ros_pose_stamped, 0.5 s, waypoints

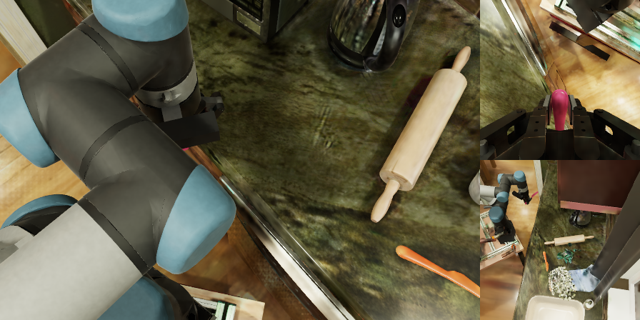R 240 106 211, 0 0 -100, -78 62 0, 21. Camera 82 -119 798, 28 21 -94, 60 -80 0
pose: {position: {x: 0.2396, y: 0.1057, z: 0.2109}, orientation: {x: -0.434, y: 0.901, z: 0.001, w: 0.001}}
gripper: {position: 0.0205}

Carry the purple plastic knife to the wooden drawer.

pose: {position: {x: 0.3101, y: 0.1356, z: 0.2037}, orientation: {x: -0.654, y: 0.757, z: 0.001, w: 0.001}}
gripper: {position: 0.0000}
